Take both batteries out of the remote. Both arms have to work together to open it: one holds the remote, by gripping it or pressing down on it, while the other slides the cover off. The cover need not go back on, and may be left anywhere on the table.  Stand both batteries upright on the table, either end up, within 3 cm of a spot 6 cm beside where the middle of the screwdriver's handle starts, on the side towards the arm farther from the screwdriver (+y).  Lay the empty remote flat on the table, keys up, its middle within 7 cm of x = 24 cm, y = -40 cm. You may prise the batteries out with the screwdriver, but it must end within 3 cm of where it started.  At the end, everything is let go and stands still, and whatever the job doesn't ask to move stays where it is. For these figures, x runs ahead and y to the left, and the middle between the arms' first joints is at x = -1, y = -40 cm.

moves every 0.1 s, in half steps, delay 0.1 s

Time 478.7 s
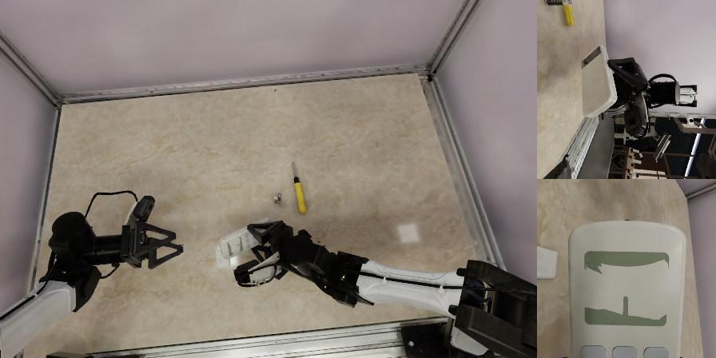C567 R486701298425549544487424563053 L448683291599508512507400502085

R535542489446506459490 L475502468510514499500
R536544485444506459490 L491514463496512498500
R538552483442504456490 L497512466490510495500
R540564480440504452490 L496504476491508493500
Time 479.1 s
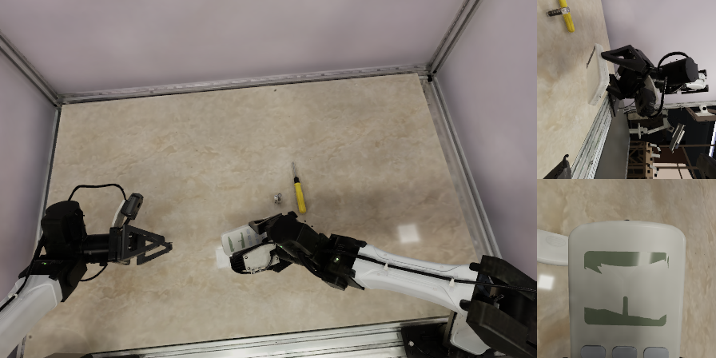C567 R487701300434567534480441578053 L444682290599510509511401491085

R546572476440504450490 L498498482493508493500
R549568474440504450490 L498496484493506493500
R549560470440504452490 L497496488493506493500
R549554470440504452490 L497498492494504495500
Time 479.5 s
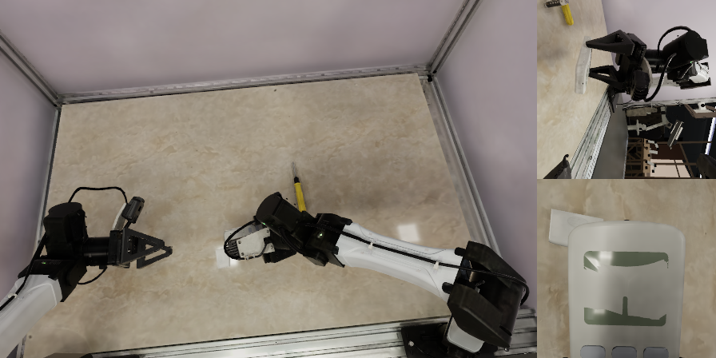C567 R489707301447583518475464590053 L444683288599509507509401492085

R549552468438504452490 L499500494
R550558464448502459490
R550562462457500466490
R548552458468500473490
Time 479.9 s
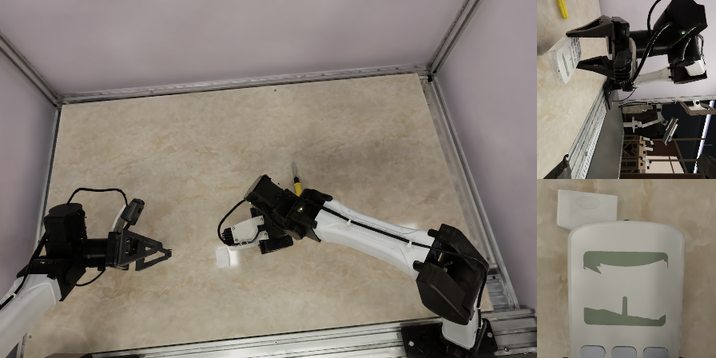C567 R490712302460592501474487596053 L444682287600507505507400494085

R536544463478498480490
R525536470483498486490
R523534474487498491490
R522536476487500491490
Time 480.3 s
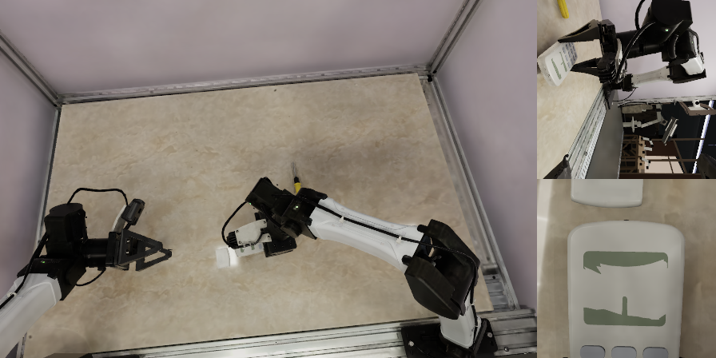C567 R493717300466594495473495596053 L444682287600507505507400494085

R522540476489500491490
R524544476487500489490
R524542476487498489490
R524542476487498489490
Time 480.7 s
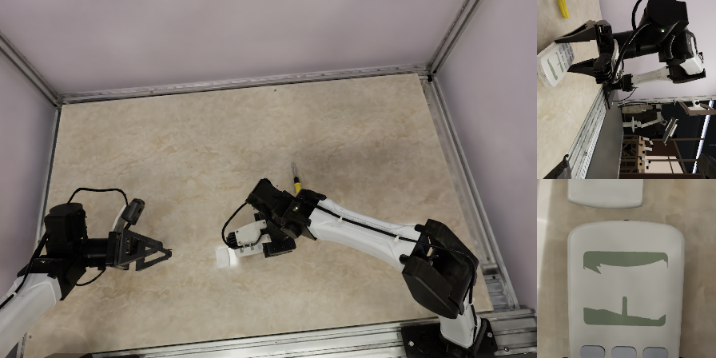C567 R492719300465594495474495596053 L444682287600507505507400494085

R526542474489498489490
R526536474489498489490
R526534474489498489490
R526528476489498489490
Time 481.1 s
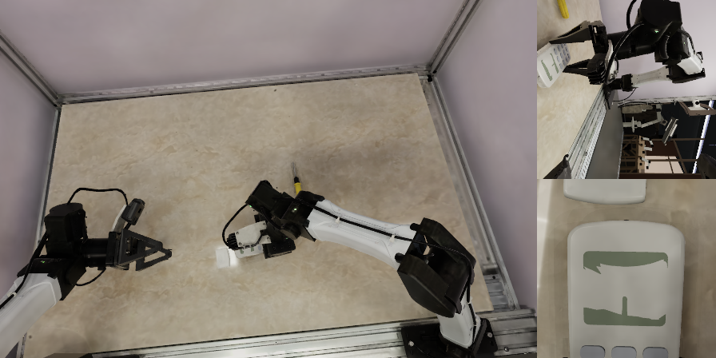C567 R492721300465594495473495596053 L444682287600507505507400494085

R526526476489498489490
R526526474489498489490
R528528475487498489490
R526524476489498489490
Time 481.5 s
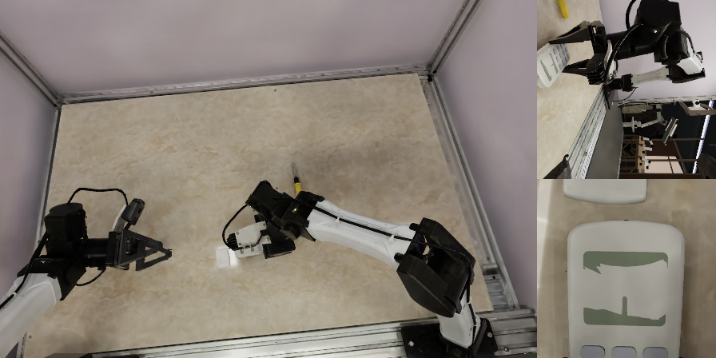C567 R493722300465594495473496596053 L444682287600507505507400494085

R520518482491500491490
R520518482491500491490
R520518482491500491490
R520518484493500491490
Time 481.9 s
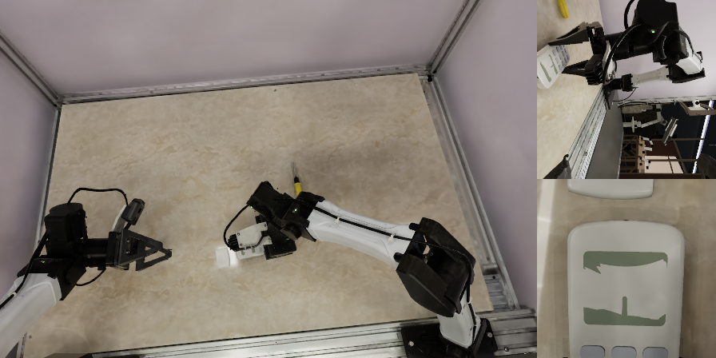C567 R493722299465594494473497596053 L444682287600507505507400494085

R517516486495500491490
R517516488495500491490
R517516490497500492490
R517516490497500492490
R517516490497500492490
R517516490497500492490
R517516490497500492490
R517516490497500492490
R517516490497500492490
R517516490497500492490
R517516490497500492522
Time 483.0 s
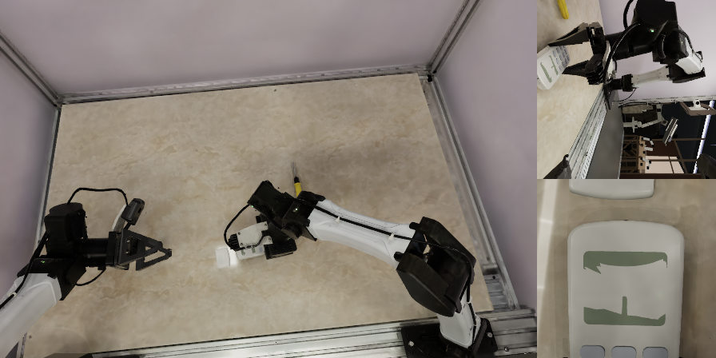C567 R493722299465593493474498596053 L444682287600507505507400494085

R517516490497500492522
R515512491497500492519
R493494505
R493492507
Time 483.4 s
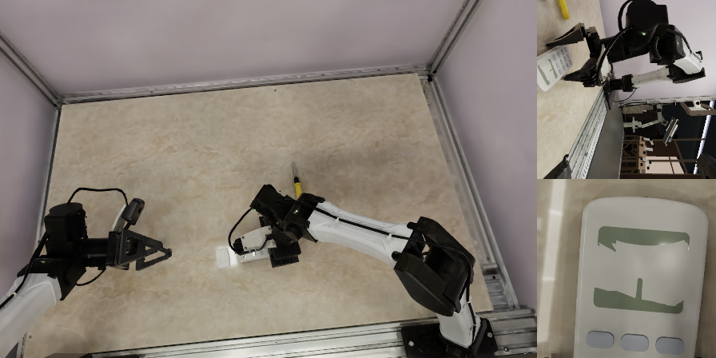C567 R496725297469595489473502596074 L444682287600507505508400494085

R491492509
R491462509504500502510
R491432509504500502510
R504412500506500503507
R509396495510500505500
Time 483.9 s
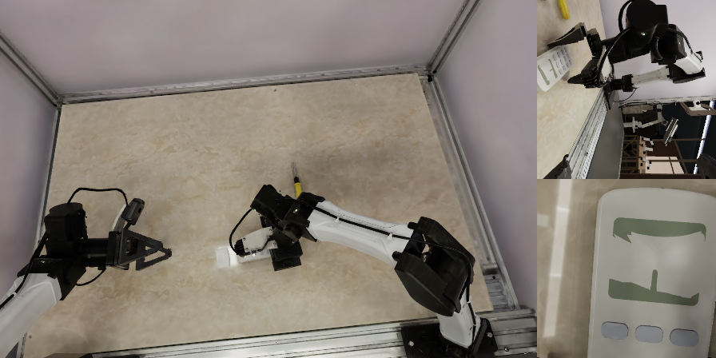C567 R499724295473595486473507596083 L444682287600507505508400494085

R520392482513500511500
R531388471515500515500
R531404471515502515500
R533418469515502513500
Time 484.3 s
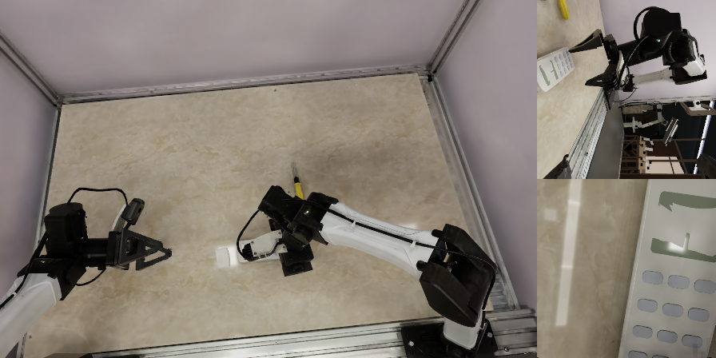C567 R505716290475596484473509596084 L444682287600507505508400494085

R526430474515502513500
R528436475513502513500
R511440489515502513500
R504442496515502515500
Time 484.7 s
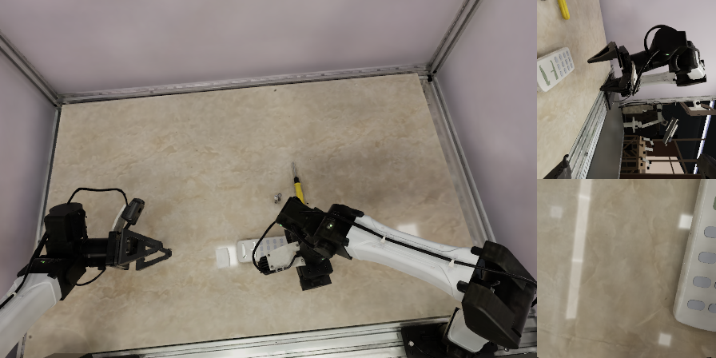C567 R513711282475596484473509596084 L444682287600507506508400494085

R500448498515502513500
R505452494515500511500
R500448496515500513500
R498450502515500513500
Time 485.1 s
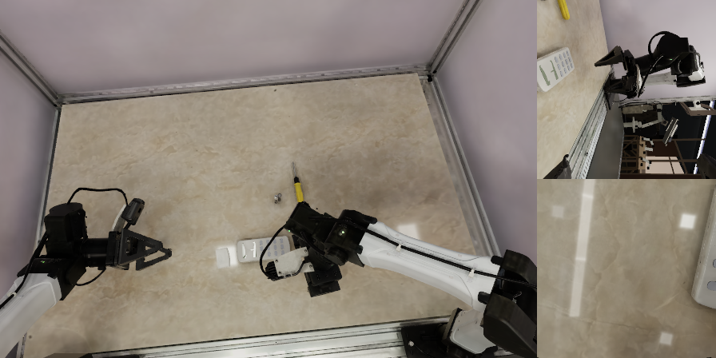C567 R517708279475596484473509596084 L444682287600507506508400494085

R496452504515502513500
R495456506515502513500
R496458504515502513500
R496456504515502513500
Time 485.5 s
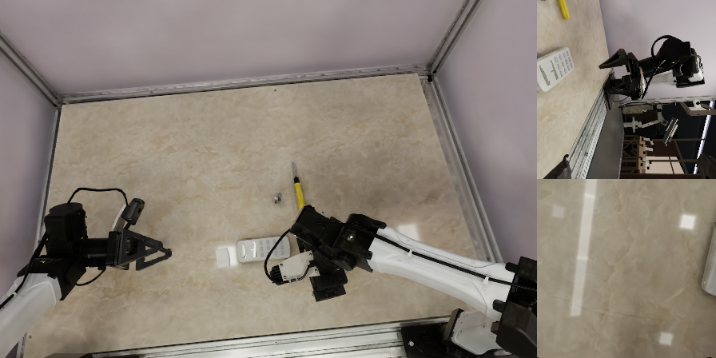C567 R519707277475595484473509596084 L444682287600507506508400494085

R491458509515502513500
R487460513515502513500
R483464514515502511500
R482466516515502511500
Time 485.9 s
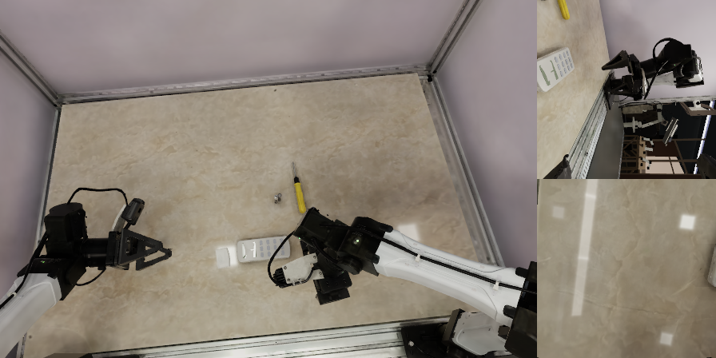C567 R520706276474595484473509596084 L444682287600507506508400494085

R482464516515500511500
R482464518515500513500
R482466516513500513500
R481470514511500511500
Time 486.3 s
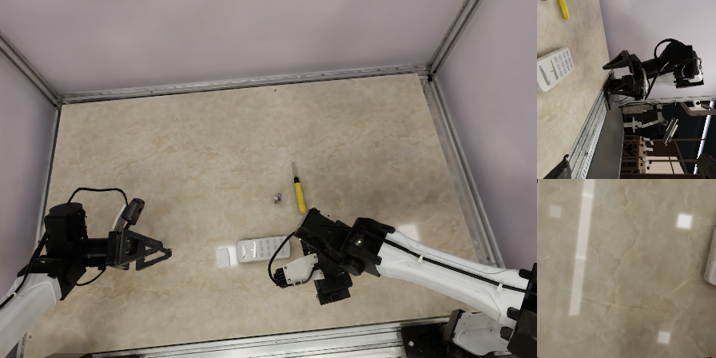C567 R521704276474596487473506596084 L444682287600507506508400494085

R481480512507500509500
R483488510505500507500
R487494509
R491498505
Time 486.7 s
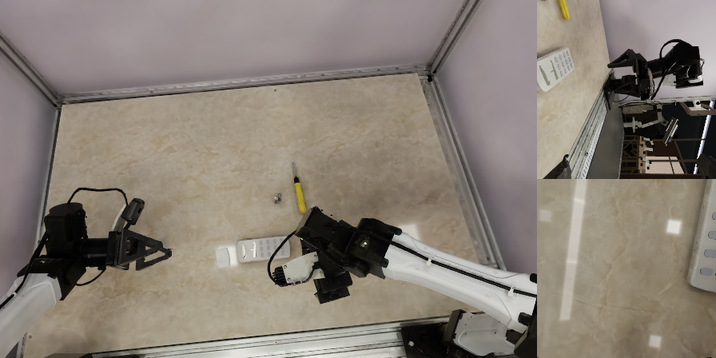C567 R519702278470595490473501596084 L444682287600507506508400494085

R496500502
hold
hold
hold
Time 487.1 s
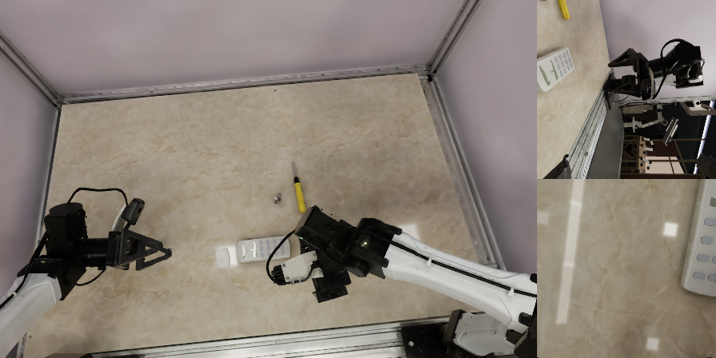C567 R518701278469595491473500596084 L444682287600507506508400494085

hold
hold
hold
hold
